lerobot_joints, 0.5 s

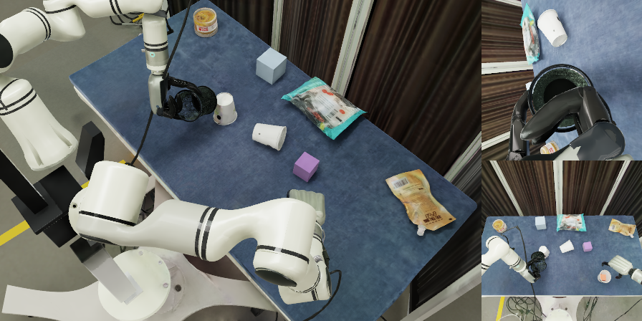R joints 41 -57 -11 -81 -109 51 26, 330 -299 106, -36 35 -87, 70 71 0, 89, tips -34 78 130, -45 155 135, -44 80 83, -55 83 62, -71 78 52. L joints -52 -94 -81 -71 -87 100 2, 364 117 141, 74 -26 -62, -60 15 -79, 86, tips 32 77 130, 49 150 138, 49 78 90, 57 81 65, 73 79 54. Camera -39 -554 1080, 35 40 -85, 74 -67 -1
{"right_j1.pos": 41.1, "right_j2.pos": -56.9, "right_j3.pos": -11.0, "right_j4.pos": -80.6, "right_j5.pos": -109.2, "right_j6.pos": 51.3, "right_j7.pos": 26.2, "right_grip.pos": 93, "right_thumb_x.pos": -34.1, "right_thumb_y.pos": 77.8, "right_thumb_z.pos": 130.0, "right_index_x.pos": -45.4, "right_index_y.pos": 154.6, "right_index_z.pos": 135.1, "right_middle_x.pos": -44.2, "right_middle_y.pos": 80.2, "right_middle_z.pos": 83.3, "right_ring_x.pos": -54.9, "right_ring_y.pos": 82.6, "right_ring_z.pos": 62.3, "right_little_x.pos": -70.8, "right_little_y.pos": 78.4, "right_little_z.pos": 51.6, "left_j1.pos": -52.4, "left_j2.pos": -94.4, "left_j3.pos": -80.9, "left_j4.pos": -71.0, "left_j5.pos": -87.5, "left_j6.pos": 99.8, "left_j7.pos": 1.5, "left_grip.pos": 90, "left_thumb_x.pos": 31.5, "left_thumb_y.pos": 76.7, "left_thumb_z.pos": 130.5, "left_index_x.pos": 48.6, "left_index_y.pos": 149.6, "left_index_z.pos": 138.4, "left_middle_x.pos": 48.9, "left_middle_y.pos": 78.2, "left_middle_z.pos": 90.1, "left_ring_x.pos": 57.2, "left_ring_y.pos": 80.7, "left_ring_z.pos": 65.4, "left_little_x.pos": 72.9, "left_little_y.pos": 78.6, "left_little_z.pos": 53.7}

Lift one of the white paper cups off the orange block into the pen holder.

{"right_j1.pos": 41.0, "right_j2.pos": -56.9, "right_j3.pos": -10.9, "right_j4.pos": -80.6, "right_j5.pos": -109.2, "right_j6.pos": 51.3, "right_j7.pos": 26.2, "right_grip.pos": 89, "right_thumb_x.pos": -34.1, "right_thumb_y.pos": 77.8, "right_thumb_z.pos": 130.1, "right_index_x.pos": -45.4, "right_index_y.pos": 154.6, "right_index_z.pos": 135.1, "right_middle_x.pos": -44.2, "right_middle_y.pos": 80.2, "right_middle_z.pos": 83.3, "right_ring_x.pos": -54.9, "right_ring_y.pos": 82.6, "right_ring_z.pos": 62.3, "right_little_x.pos": -70.8, "right_little_y.pos": 78.4, "right_little_z.pos": 51.6, "left_j1.pos": -48.0, "left_j2.pos": -112.9, "left_j3.pos": -91.3, "left_j4.pos": -59.6, "left_j5.pos": -99.4, "left_j6.pos": 86.6, "left_j7.pos": -16.8, "left_grip.pos": 78, "left_thumb_x.pos": 31.5, "left_thumb_y.pos": 76.7, "left_thumb_z.pos": 130.5, "left_index_x.pos": 48.6, "left_index_y.pos": 149.5, "left_index_z.pos": 138.4, "left_middle_x.pos": 48.9, "left_middle_y.pos": 78.2, "left_middle_z.pos": 90.1, "left_ring_x.pos": 57.2, "left_ring_y.pos": 80.7, "left_ring_z.pos": 65.4, "left_little_x.pos": 72.9, "left_little_y.pos": 78.6, "left_little_z.pos": 53.7}
